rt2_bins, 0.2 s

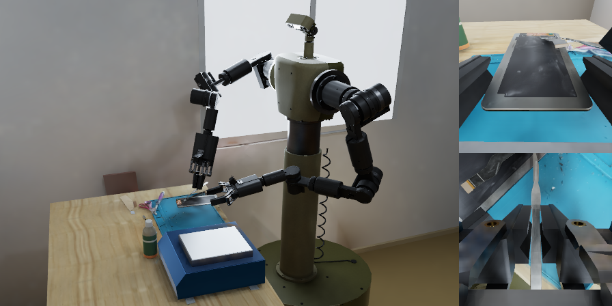R 480 41 106, 30 25 -92, 63 -78 -1, 8. L 461 127 86, 97 -13 -23, -13 -99 0, 73. Camera 943 1679 859, -32 -88 -34, -94 34 0

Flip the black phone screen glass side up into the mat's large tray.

0 126 128 126 128 128 128 248 128 128 128 128 128 128 35
